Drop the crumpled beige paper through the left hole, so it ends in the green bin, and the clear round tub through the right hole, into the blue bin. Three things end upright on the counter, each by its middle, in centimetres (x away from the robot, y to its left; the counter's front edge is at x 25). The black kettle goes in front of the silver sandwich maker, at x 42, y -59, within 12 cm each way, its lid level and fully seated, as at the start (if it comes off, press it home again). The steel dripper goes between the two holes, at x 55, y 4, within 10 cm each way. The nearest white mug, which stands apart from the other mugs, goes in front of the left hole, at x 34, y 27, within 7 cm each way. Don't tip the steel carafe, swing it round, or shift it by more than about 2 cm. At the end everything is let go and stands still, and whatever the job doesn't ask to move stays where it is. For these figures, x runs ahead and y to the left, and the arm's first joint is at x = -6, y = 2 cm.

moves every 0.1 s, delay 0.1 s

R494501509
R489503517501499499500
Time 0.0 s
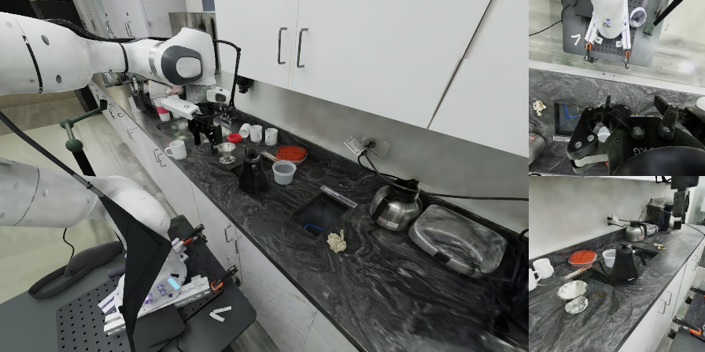C537 R450596412492599494423497563088e388528317

R478506534
R470507548502498498500
R463510559502498498495
R460511565502498499495
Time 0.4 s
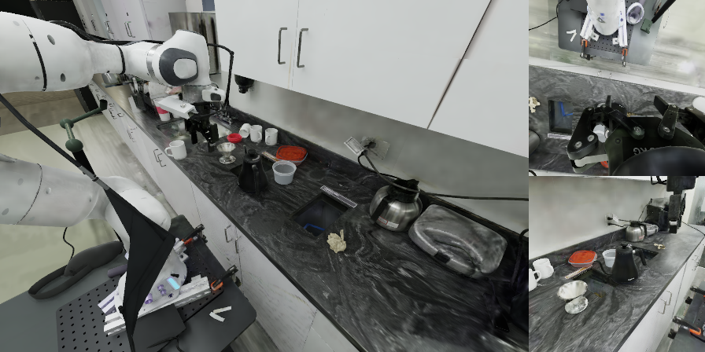C537 R443598421494600495421498561088e389526320

R458512568502498499460
R458513569502498499460
R459514570502498500460
R458515570502499500463
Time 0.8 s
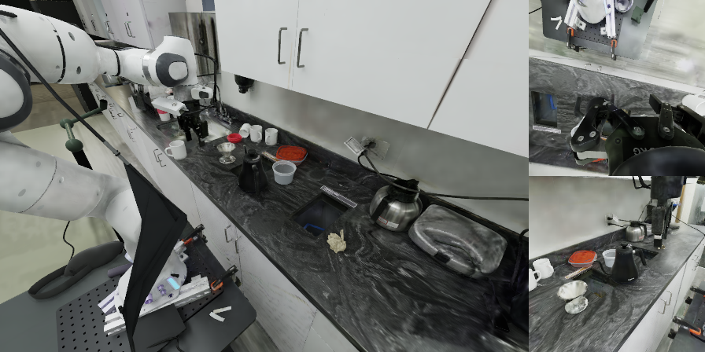C537 R430602440498600497418500558064e394522328

R458517570502499500472
R458518570502499501481
R458519570502498500490
R459520570502498500500
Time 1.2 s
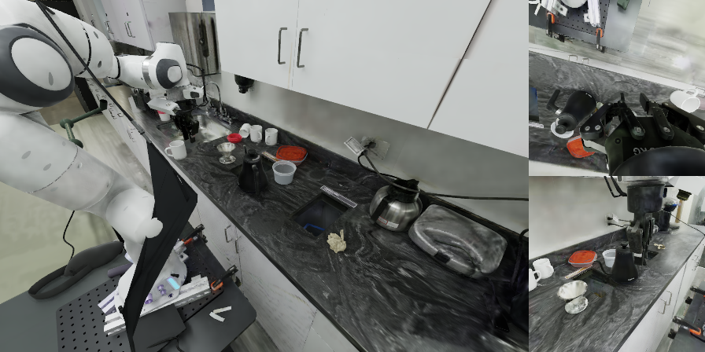C537 R418607458499600500417499556036e400519341

R461521569502498499500
R461523569502498499500
R461525569502498499500
R461527570502498499500
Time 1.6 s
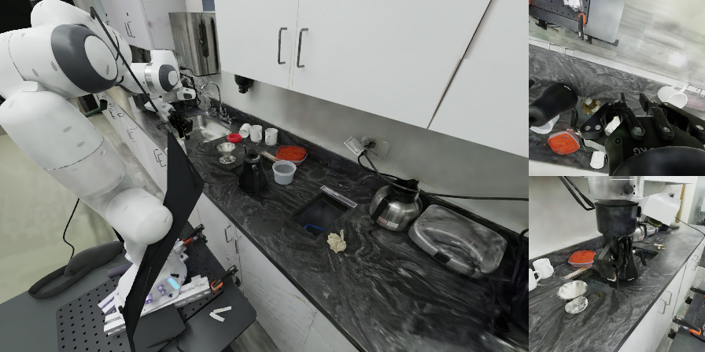C537 R406614476502600502415500553036e408519358

R460529570502498500500
R460531570502498500500
R460535569502498501500
R460538569502498501500
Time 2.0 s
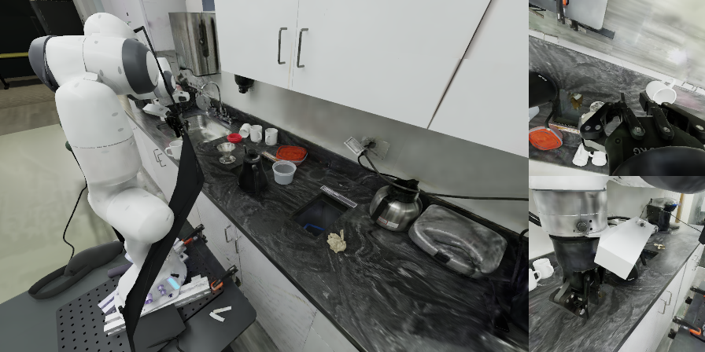C537 R395623493504600505413501550036e417524377

R464538563502499501500
R468537558502499500500
R477530547
R483522538502500499500
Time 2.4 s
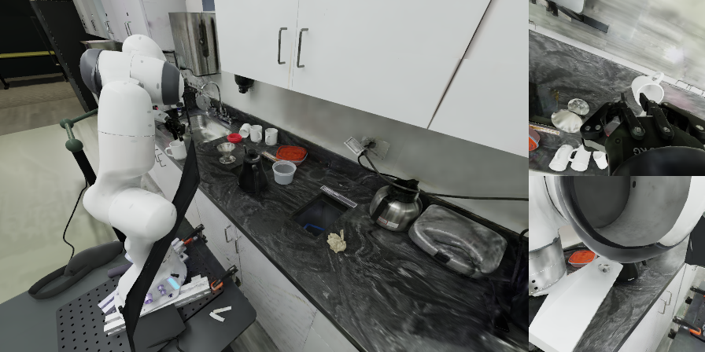C537 R385634508503600506412500547036e421533394

R491512526
R497503517
R500498510
R502496506
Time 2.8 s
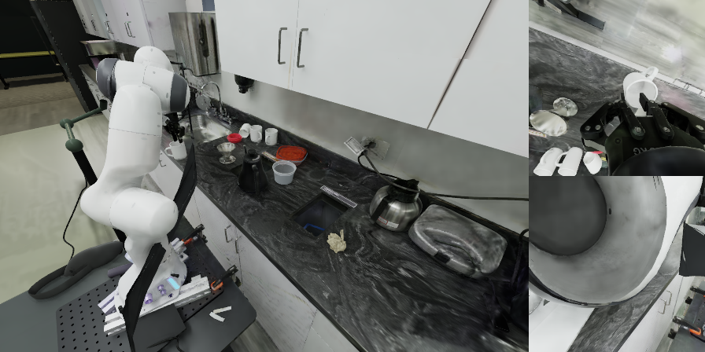C537 R382638514502600507411499546036e421538401

R503497504
R503498503
R502499501
hold
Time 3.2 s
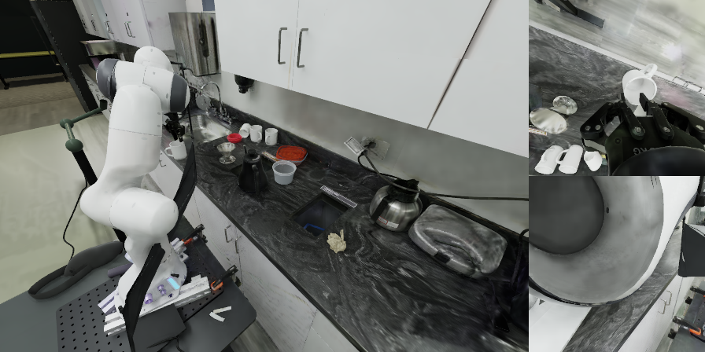C537 R382637515503600508412499547036e421539401

hold
R501500499
hold
hold
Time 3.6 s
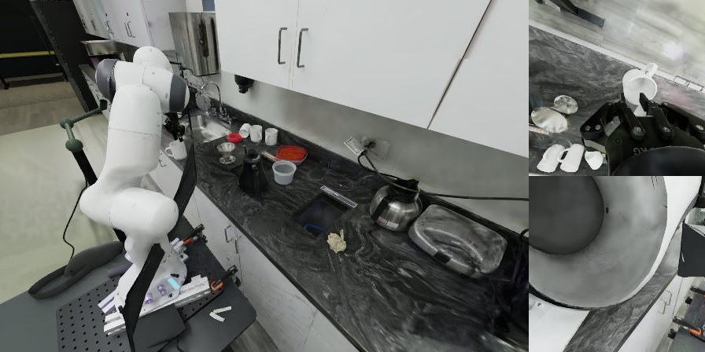C537 R383637515504600508412500547036e420539401

hold
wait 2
R504506498
R508512496
R508521496
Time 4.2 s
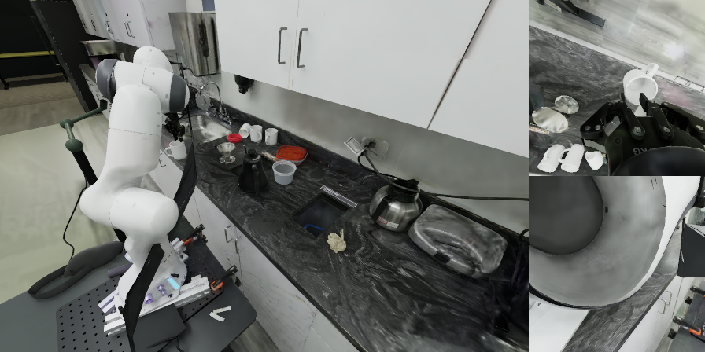C537 R383638515505600507412501548036e420539402

R507528497
R503531499
R501530501
R499527502502499502500
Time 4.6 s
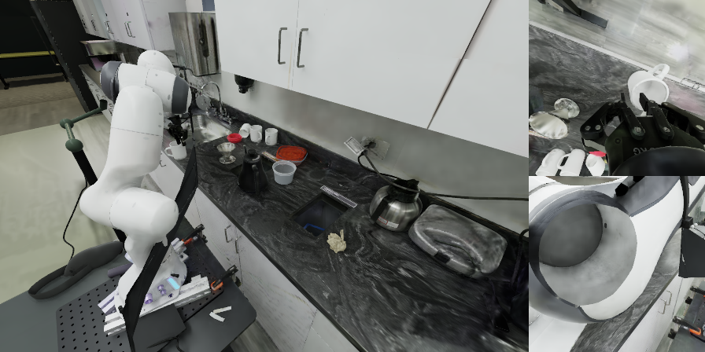C537 R386645514506600505412503548036e421541404

R498523502503500502500
R498515502503500501500
R498508501503500501500
R498503501503500501500
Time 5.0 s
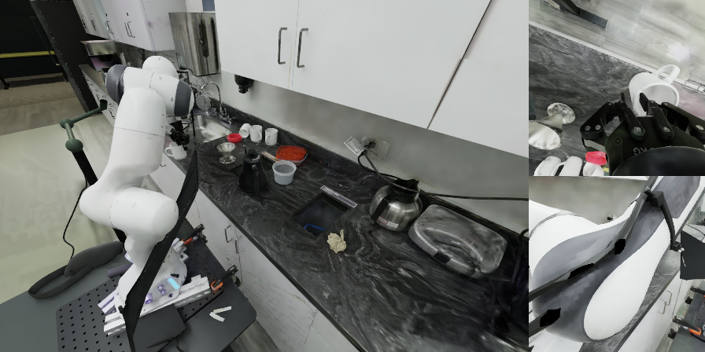C537 R386651514505600505412502548036e422543406

R498500501503500501500
R498500501503500501464
R498500501503499501464
R499501499502499501467
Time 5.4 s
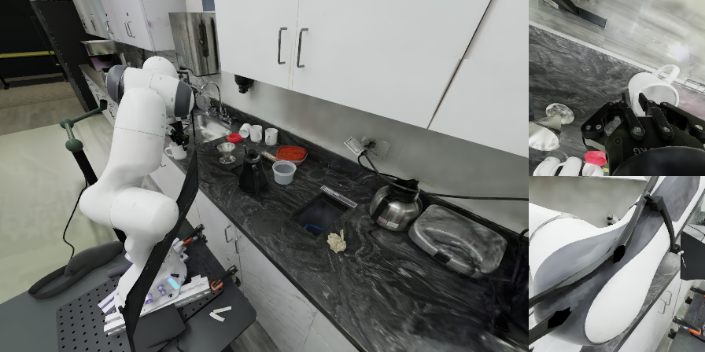C537 R385651515504600506412501548024e422543406

R500501498502500500477
R502499497501500500486
R502499496500500500491
R503493496500500499492
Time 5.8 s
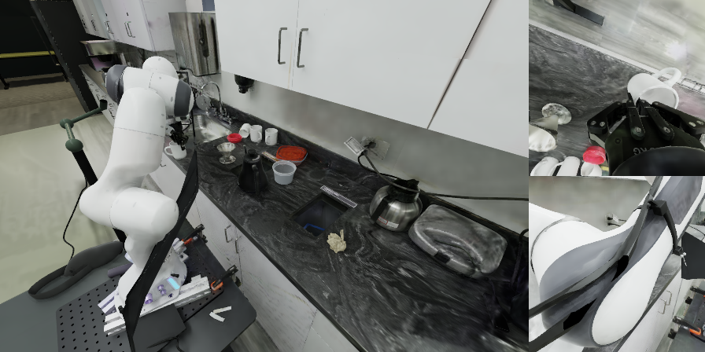C537 R384651515504600508412499547008e422543405

R503485496499500499492
R503475497499500500492
R502465498
R501462497
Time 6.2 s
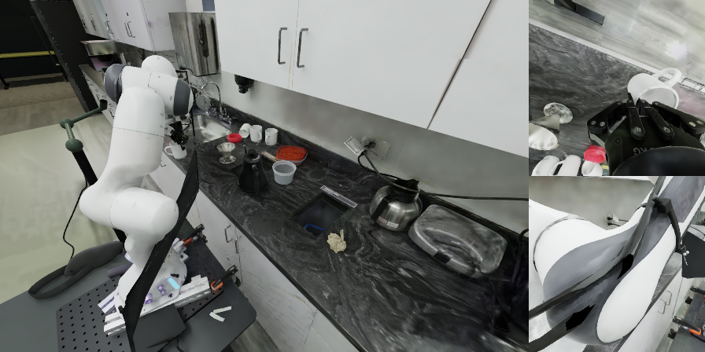C537 R385649515505600509412500547008e421542404

R500462496
R497470496
R496479496498499502492
R496485497497499502492
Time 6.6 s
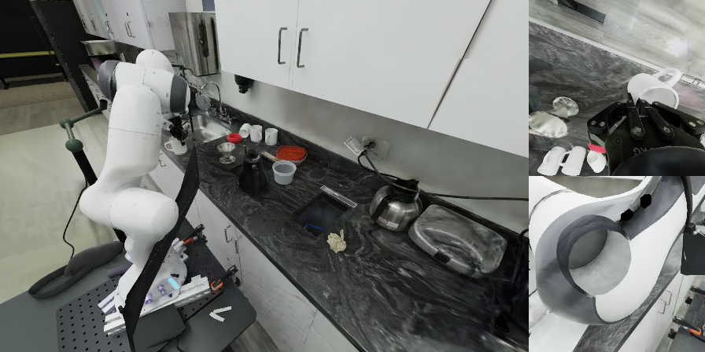C537 R386643515506599510412501548008e421539402

R496489497497499502492
R495489497497499502492
R495489497497499502492
R496489499498499502492
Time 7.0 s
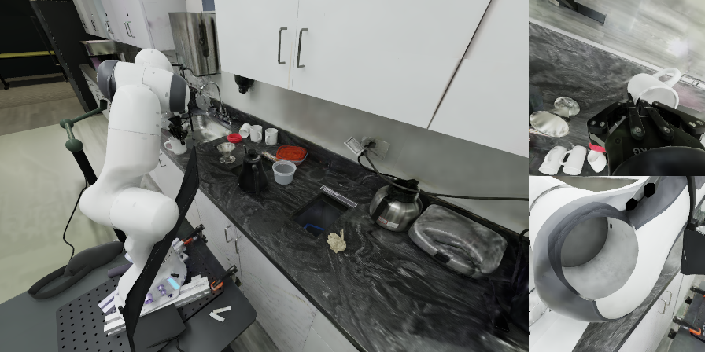C537 R386642514506599508412501548008e421539401

R498490501
R499494502
R500498502
hold
